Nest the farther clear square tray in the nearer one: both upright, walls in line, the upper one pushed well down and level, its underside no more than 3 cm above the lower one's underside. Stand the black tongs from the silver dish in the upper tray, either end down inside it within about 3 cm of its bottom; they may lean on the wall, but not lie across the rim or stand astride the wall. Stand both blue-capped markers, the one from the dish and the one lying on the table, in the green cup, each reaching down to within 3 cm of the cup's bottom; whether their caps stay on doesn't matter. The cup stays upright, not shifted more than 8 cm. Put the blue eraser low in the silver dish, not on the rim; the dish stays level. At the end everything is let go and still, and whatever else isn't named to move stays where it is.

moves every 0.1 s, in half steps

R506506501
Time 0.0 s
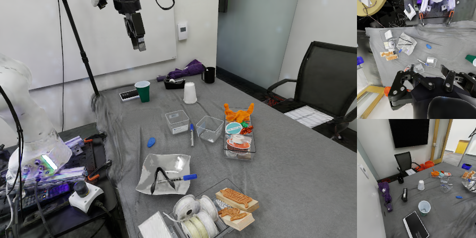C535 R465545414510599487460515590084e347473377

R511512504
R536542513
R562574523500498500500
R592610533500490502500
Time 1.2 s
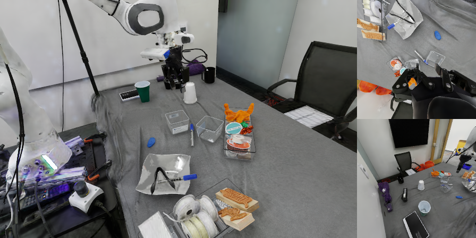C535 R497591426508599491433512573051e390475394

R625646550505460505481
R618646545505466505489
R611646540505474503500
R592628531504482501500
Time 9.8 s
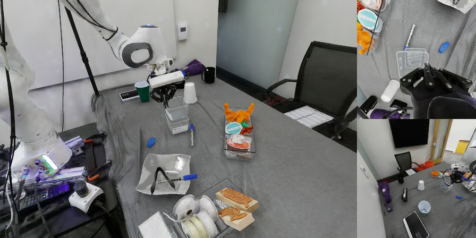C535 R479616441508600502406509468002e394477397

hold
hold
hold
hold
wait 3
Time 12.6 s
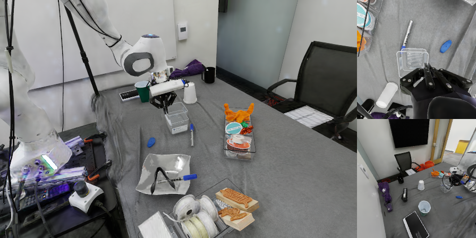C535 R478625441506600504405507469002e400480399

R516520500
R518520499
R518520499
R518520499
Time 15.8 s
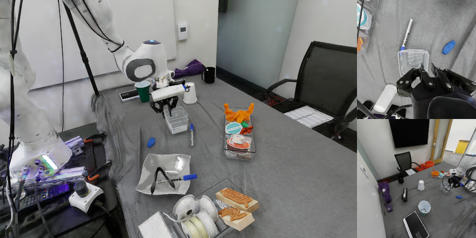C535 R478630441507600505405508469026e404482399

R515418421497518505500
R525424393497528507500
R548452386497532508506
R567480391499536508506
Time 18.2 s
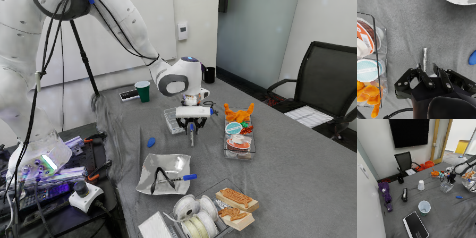C535 R507644423500600499400500508040e425499399

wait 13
R500504500
R502510502502496500500
R504524501502494500500
R508536503502490500500
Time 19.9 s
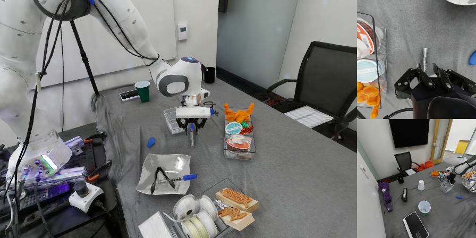C535 R507645422499600499400499508040e426500399

R508544503502490500500
R512544502502492498500
R512538502502494498500
R512528502503494495500
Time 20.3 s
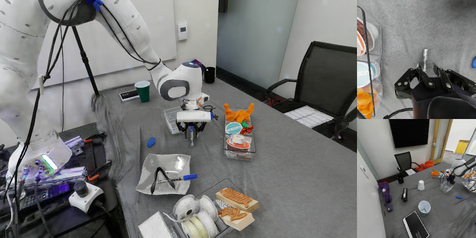C535 R506650422497600498400498506040e428503399

R510518502503494495500
R508512501503494495500
R508508501503496495500
R510506501503496495500
R510506501503496495500
R510506502503496495500
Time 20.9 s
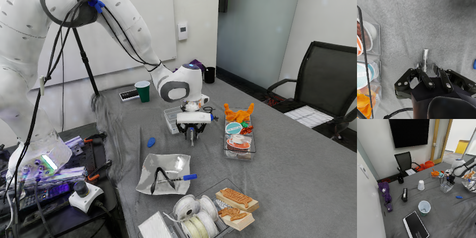C535 R506651422498600498400498506040e429504399

R510506502503496495460
R507506503503496495460
R504506501502498498463
R500504502502498498472
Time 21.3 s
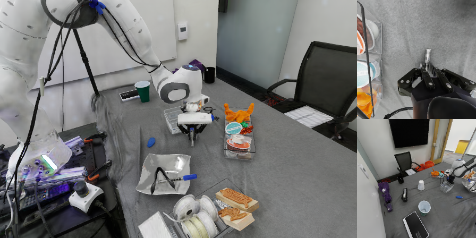C535 R507652422500600499400500504016e429504399

R498500500502500500481
R498500500500500500487
R498500500500500500487
R496500501500500500487
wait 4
R502490500
R506480499500502500490
R522472499500506500490
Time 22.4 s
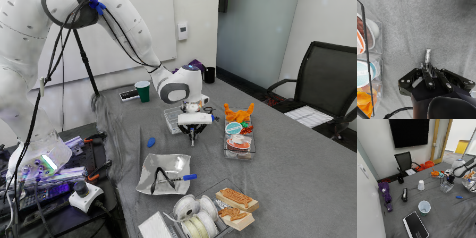C535 R508652422500600500400500504013e429504398

R538466498500512500490
R554468498500516502490
R562476497501520504490
R560492495499520504490
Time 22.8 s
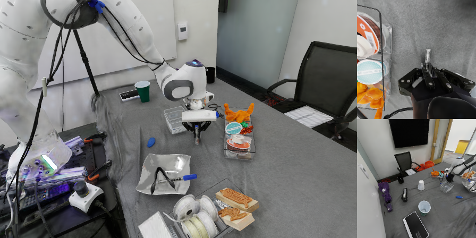C535 R514648422502600500400502507013e430505398

R556508498499520504490
R542520500499518506490
R531526502499516506490
R522520501499512506490
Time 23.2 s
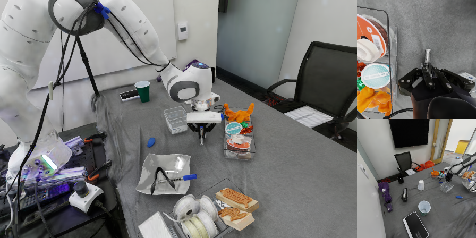C535 R519651422502600501401502512013e432509398

R516512500499510506490
R512504500499510506490
R510496501499510504490
R508496499499508506533
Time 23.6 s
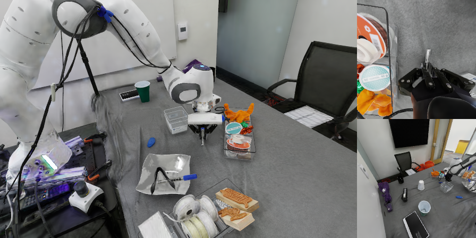C535 R520652422502600501401502512013e433510398

R506496499499508506533
R506496499499508506532
R506498499499508504524
R506498499498506502515
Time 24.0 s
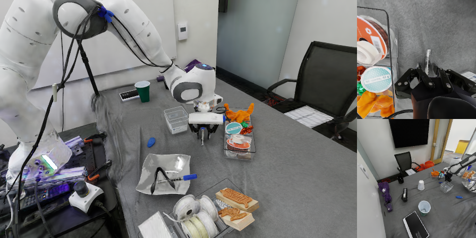C535 R521651422500600501401500515043e434511398

R502500502498502500506
hold
hold
hold
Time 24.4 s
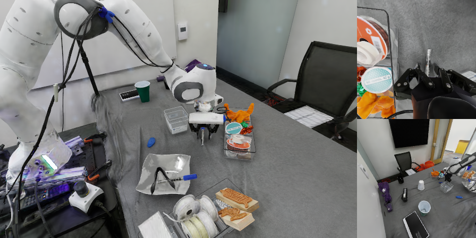C535 R521652422500600500401500516046e434511399

hold
hold
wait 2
R502488502
R505478505
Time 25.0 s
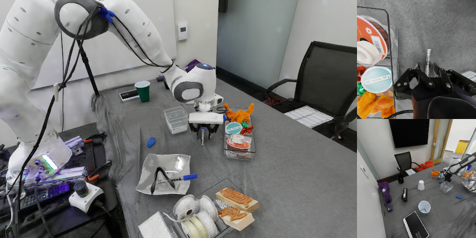C535 R521651422500600500401500516046e434511399

R522434515
R537394521
R549358533490500503500
R555342542481500505500
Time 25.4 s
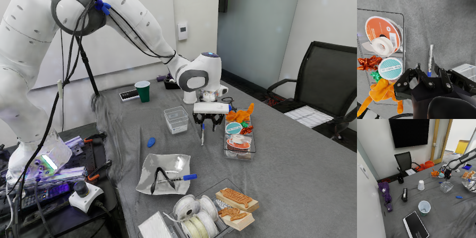C535 R527639425499600498401499516046e432509401

R545370558468500505500
R534406566458500504500
R509466573450498505500
R493510576448498506500
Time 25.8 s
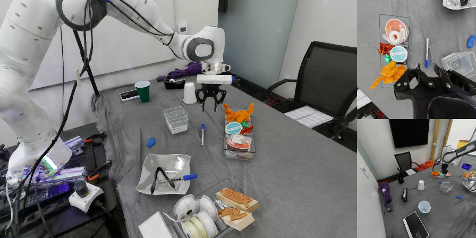C535 R529622436495599484401498516046e429508408

R486558557446498504500
R485588535446500504500
R496602503454500501500
R508606483462500500500
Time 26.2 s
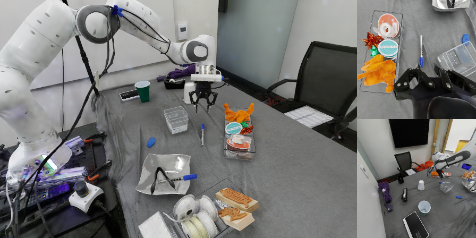C535 R521633446491591459401497516046e430523422

R520584471473500498500
R526560468483500496500
R526528474490500498500
R525506480493500497500
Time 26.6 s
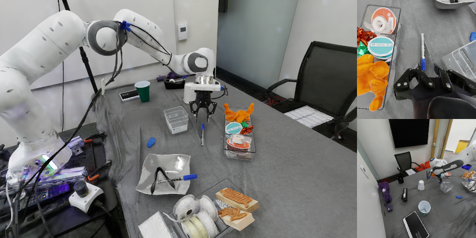C535 R522644444490587452401498516046e432532426

R522494485495500497500
R518494487
R514496486
R512498484
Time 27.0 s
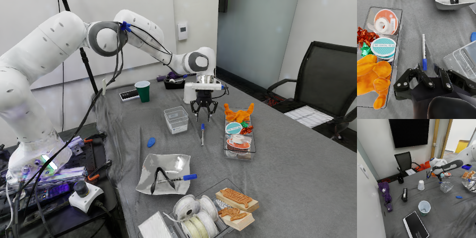C535 R523643443491587452401499516046e433533426

R510500486
R509502491
R505504495
hold
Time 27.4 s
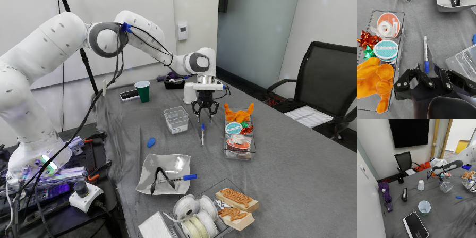C535 R524643441492586450401500516046e433534425

R499502504
R497500505
R497498505
hold
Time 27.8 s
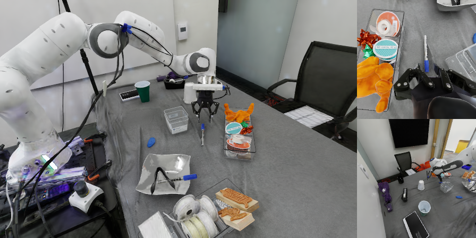C535 R524643442492587451401500516046e433534425

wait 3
R500502498
R500506498
R498518498
R493528497500498500500
R491538495
R493542495
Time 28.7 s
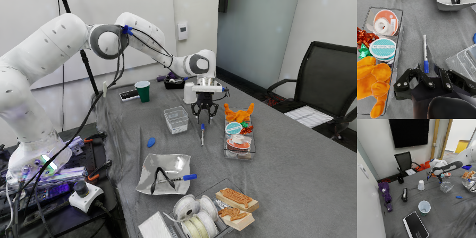C535 R523646441491586450401499516046e434535425

R497540494
R501538496
R502530498
R502524498
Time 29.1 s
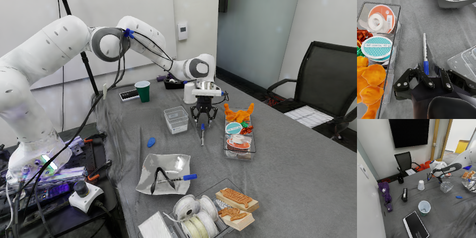C535 R522650440490586449401498516046e434537425

R500516500
R500512500
R498510500
R498510500
R498510500
R500508500
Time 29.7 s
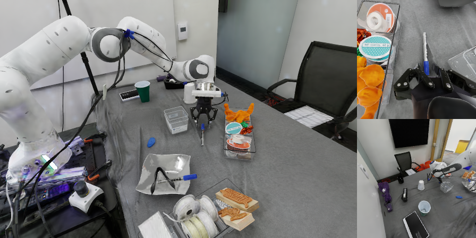C535 R522651440490586450401499516046e434538425

R500508500504496497460
R498504498502498498460
R497500496500498498460
R496494499500500500466
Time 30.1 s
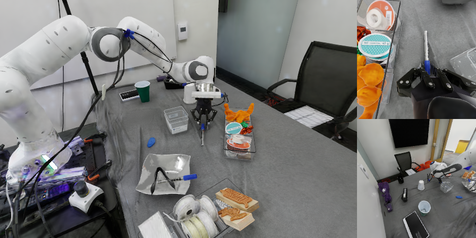C535 R522652440492586450401500515021e434537425

R496496499500500500475
R496496499500500500483
R498496500500500500483
R500496500500500500483
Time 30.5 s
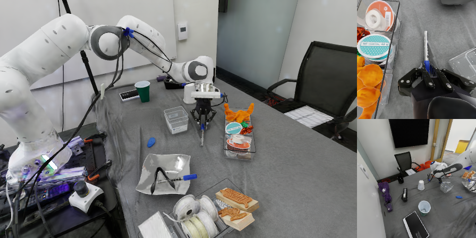C535 R522652440492586450401500515017e434536425

hold
hold
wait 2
R500484502
R500466502
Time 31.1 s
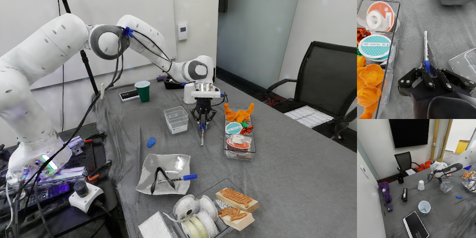C535 R522651440492587451401500515017e433535425

R499420506
R495380509
R483348521499498504490
R470330533499498508490
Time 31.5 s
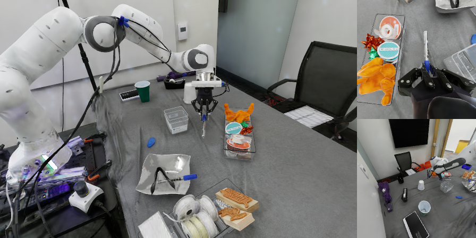C535 R524639442494587451401502516017e432529424

R450342558506492515490
R434362576511486521490
R415394595523480531490
R403416607530474538490
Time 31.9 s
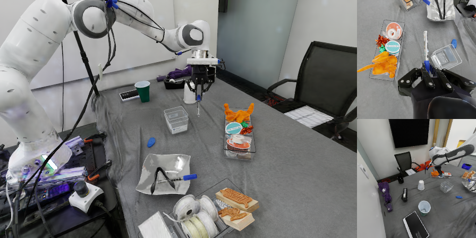C535 R517615455491590456401495510017e426516424

R395434609539468543490
R392442607543464544490
R390444603549462545490
R387444600551462545490
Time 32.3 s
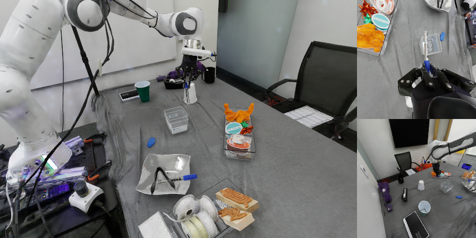C535 R502606473481594473403478491017e423510423

R385444598555460542490
R383442596556460540490
R381444596558458538490
R383444598562458533490
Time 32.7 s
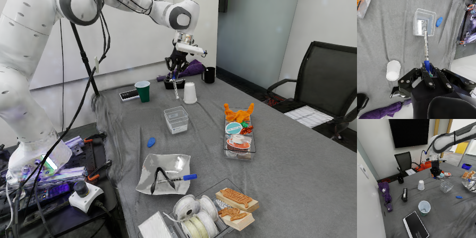C535 R485598489467594492412466466017e420504419

R385446598563460529490
R387448600566460525490
R385448596568462522490
R385448594569462518490
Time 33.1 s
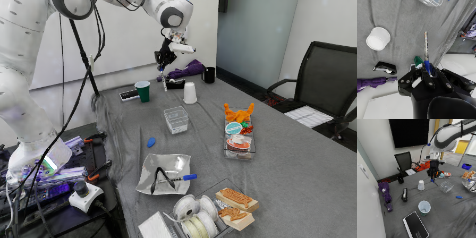C535 R468591504454588512425470441017e417498416

R382446592569466516490
R382444592569468514490
R376446593564472511490
R371448596558476508490
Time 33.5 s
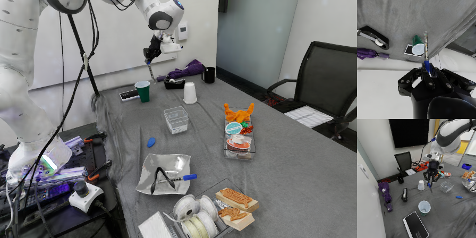C535 R449585519445578530437485423017e414493413

R376466589545482503490
R381482582536486501490
R416506559526492500490
R445522540518494499490
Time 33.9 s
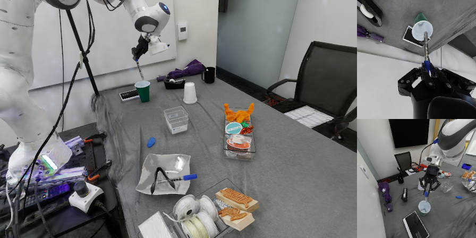C535 R431584530442573536443495418017e410491413

R477526524514498500490
R496520517512498500490
R507506517512498502490
R509498519512498502490
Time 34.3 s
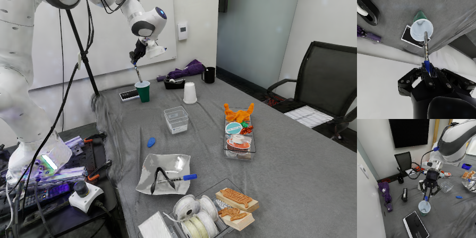C535 R428588530442573536443496418017e409490414

R511492521512500502490
R511492521512500502490
R509492521512498502490
R509492519512498502490
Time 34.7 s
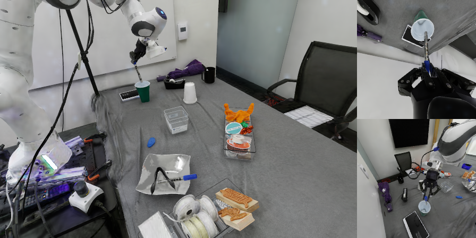C535 R429588531442572538443497418017e409491414

R509494517510498502490
R508496513507500503490
R508496511
R507496509
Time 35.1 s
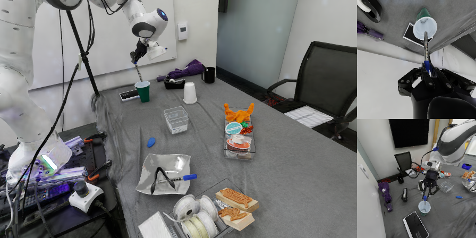C535 R429588532441571540443499418017e410491414

R505496505
R501496504
hold
R496498499
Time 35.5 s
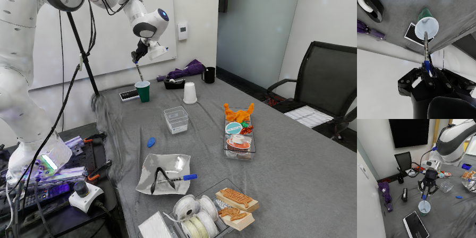C535 R430587533441570541443500418017e411492414

R495498497
R495498497
R495498497
R495498497
R495498497
R496498499
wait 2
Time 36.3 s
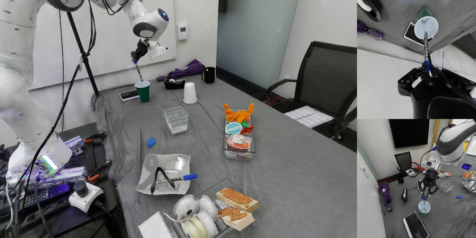C535 R430587533441570540443500418017e411492415

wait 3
R502510502
R503522504
R503550508
R503578510
R505606509
R507624509
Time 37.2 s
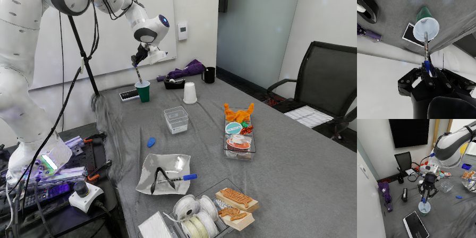C535 R429593534439569540443497418017e413494416

R509630507
R509628505503498493490
R511612504503498492490
R511598504503498492490
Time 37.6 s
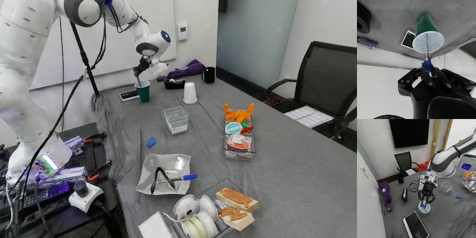C535 R428611534439568540443497418017e419502420

R512574502501498492490
R512554500501498492490
R512534498502498490490
R512524496502498490490
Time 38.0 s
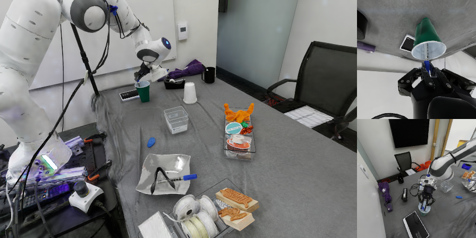C535 R427617534438568540443497418017e421506421

R512518496502498490490
R512518496501498490490
R510516497501498490490
R510516497501500492490
R510516497501500492528
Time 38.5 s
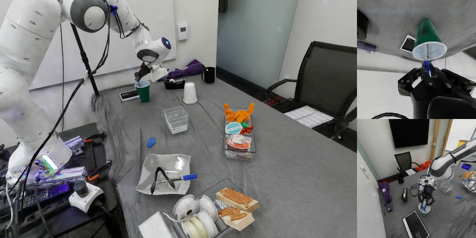C535 R428617534439568540443497418017e421506421

R507516495501498492528
R503514493499498494527
R499510494499500496519
R497506496500500498510
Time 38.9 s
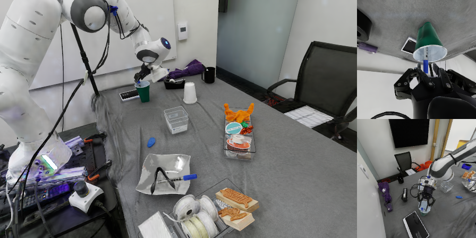C535 R429619534441570540444500417044e421506421

R497502496
hold
hold
hold
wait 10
